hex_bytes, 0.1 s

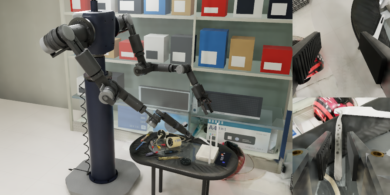R 290 912 1753, 63 67 40, 52 2 -85, 19. L 419 784 1860, 41 79 -46, -74 0 -67, 49. Camera 947, 0 34 94, 100 0 0

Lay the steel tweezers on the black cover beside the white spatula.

8448077CF800800800ADC80080080080080080054C
